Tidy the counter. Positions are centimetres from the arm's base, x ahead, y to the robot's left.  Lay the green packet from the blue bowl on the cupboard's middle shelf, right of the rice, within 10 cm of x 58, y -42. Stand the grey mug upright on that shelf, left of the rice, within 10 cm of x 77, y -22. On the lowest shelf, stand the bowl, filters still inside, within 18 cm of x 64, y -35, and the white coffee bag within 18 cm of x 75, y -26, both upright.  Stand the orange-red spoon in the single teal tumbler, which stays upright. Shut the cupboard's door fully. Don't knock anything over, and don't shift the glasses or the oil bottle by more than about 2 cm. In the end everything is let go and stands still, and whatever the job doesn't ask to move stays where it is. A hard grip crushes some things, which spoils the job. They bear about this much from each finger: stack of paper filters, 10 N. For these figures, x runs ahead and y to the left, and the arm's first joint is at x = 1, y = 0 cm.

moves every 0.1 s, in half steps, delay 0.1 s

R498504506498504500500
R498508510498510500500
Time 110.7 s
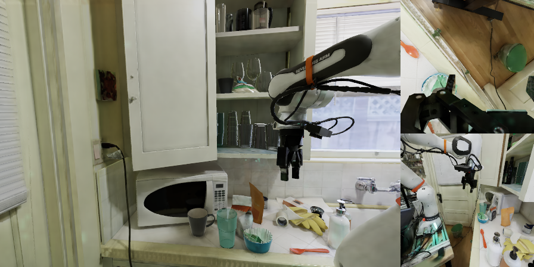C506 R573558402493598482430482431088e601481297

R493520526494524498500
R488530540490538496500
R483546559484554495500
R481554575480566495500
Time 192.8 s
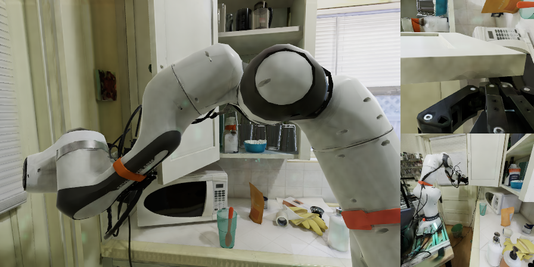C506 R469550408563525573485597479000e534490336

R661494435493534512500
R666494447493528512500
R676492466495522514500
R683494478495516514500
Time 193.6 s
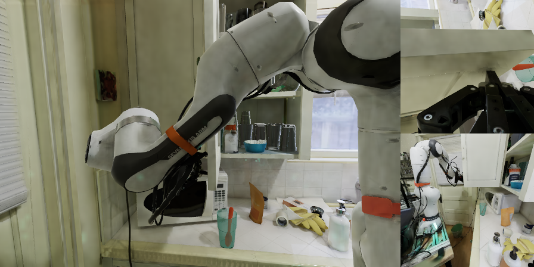C506 R511548406574537556472593477000e561477327

R680504586494496510500
R666500603496494508500
R649500617498490506500
R637500622498490504500
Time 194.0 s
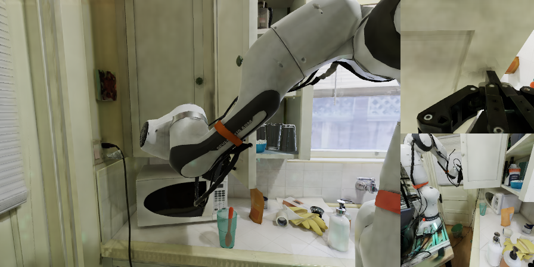C506 R537549424571543555466590473000e577475323

R629500626498486502500
R625500627498482500500
R612500633500478498500
R602500637502476498500
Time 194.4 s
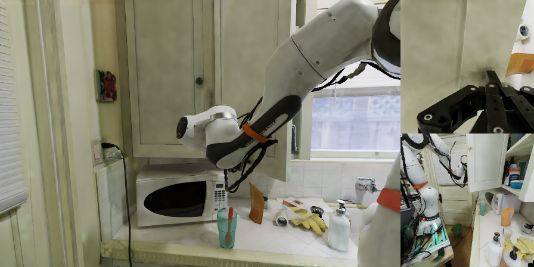C506 R551549443567545560467589470000e582475322

R589500628504476496500
R575500617504476494500
R556504600504478492500
R538504592504480492500
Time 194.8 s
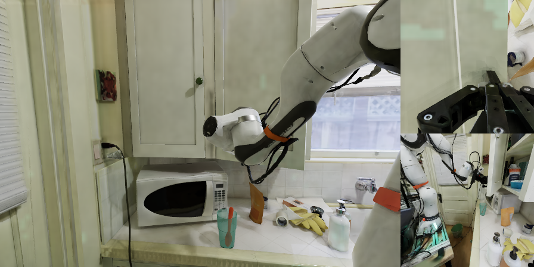C506 R565548463559542569472591469000e584475325

R521502581504484492500
R513502575504486494500
R505502562502488494500
R504502554502490496500
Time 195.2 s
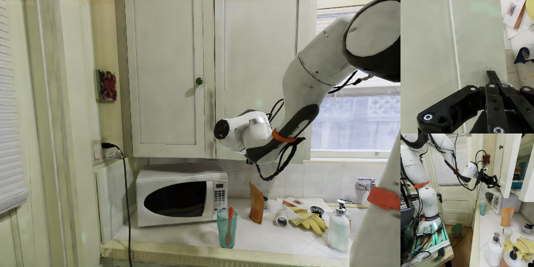C506 R568548472556540573476592468000e582475328

R502502544502492498500
R500502538502492498500
R501502530502494498500
R501502524502494498500
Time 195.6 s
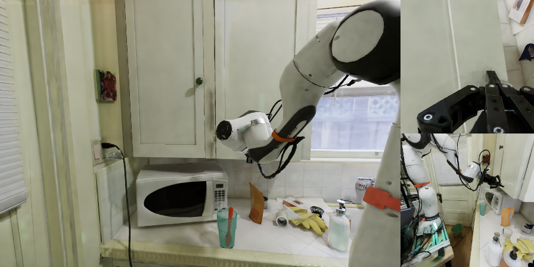C506 R568548477554539575478592468000e580475331

R501502518
R499502514
R500502510
R500502508
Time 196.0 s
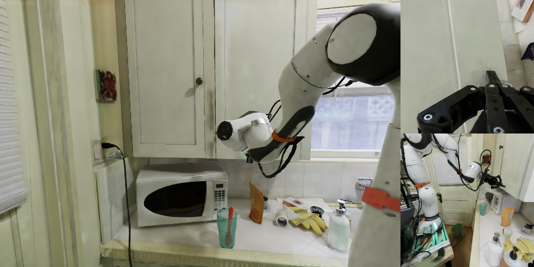C506 R568548478554538575479592468000e580475332

R500502508
R500502508
R500502506
R500502504
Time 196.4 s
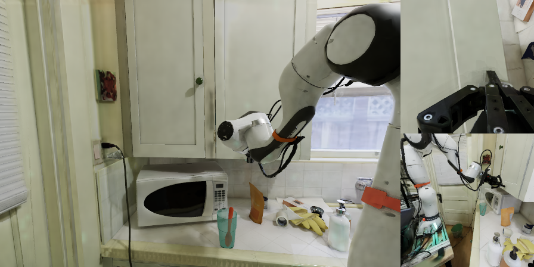C506 R568548479553538576479592468000e580475332

R500502504
R500502504
R500502504
R500502504
R500502504
R500502504
R500502504
R500502504
R500502504
R498502494
R497502484
R492502456502500500540
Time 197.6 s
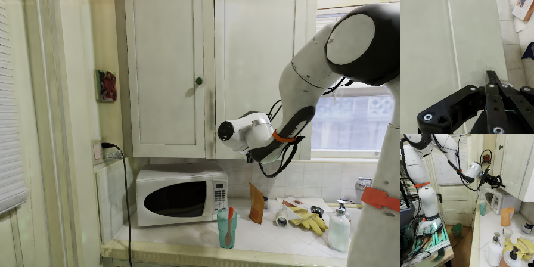C506 R568548479553538576479592468000e580475332

R489502427502500500540
R488502403502502502540
R493496390502502502540
R500492400502502502540
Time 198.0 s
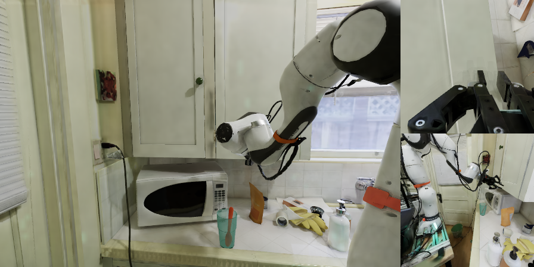C506 R565549471552538577480593468037e582475328

R504494412502504502540
R507496434502504502540
R508500448500506502537
R506502460500506502528
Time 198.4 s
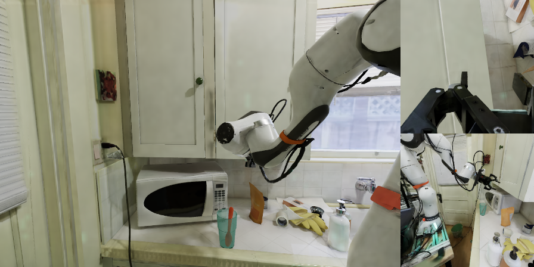C506 R565549466551538577480593468070e585475323

R506502464500506500518
R505502466500506500509
R503502466
R501502470
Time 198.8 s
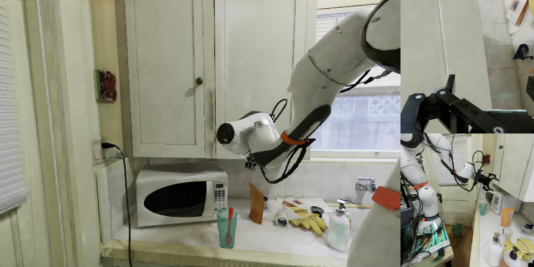C506 R566549464553537576481593469088e586475322

R501500478
R501500486
R502500496
hold
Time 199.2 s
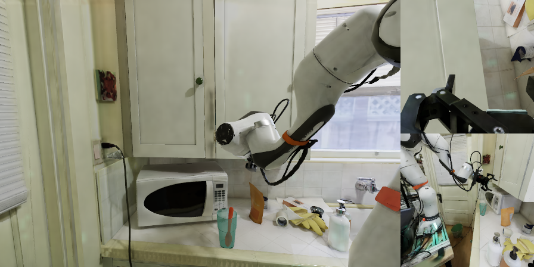C506 R566548461553538576479593469088e587475320

R500502504
R500502504
R500502504
R500502504
R500502504
R500502504
R500502504
R500502504
R500502504
R500502504
R500500504
R500498504
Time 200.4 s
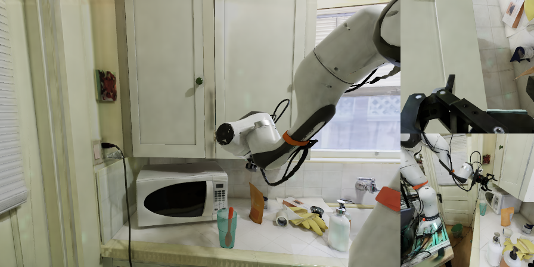C506 R566549461553538576479593469088e588475320

R500498504
R500498504
R500496504
R500498504
R500498504
hold
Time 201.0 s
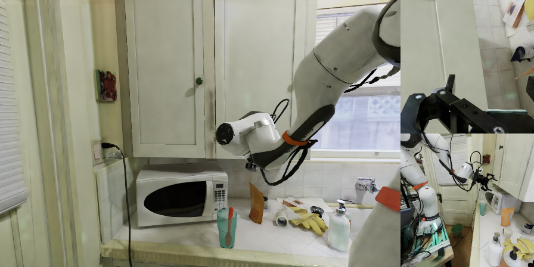C506 R566549461553538576479593469088e587475320

done
